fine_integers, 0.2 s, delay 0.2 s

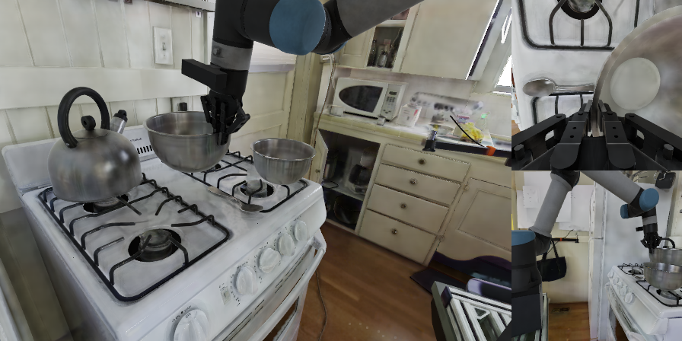R 672 -104 170, 18 -10 -98, 94 -27 20, 7. Camera 406 381 340, 31 -86 -41, -93 -37 6
67243,-10396,16963,23623,17665,1278,655

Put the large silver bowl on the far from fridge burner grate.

68286,-13195,16861,23787,17381,1380,0
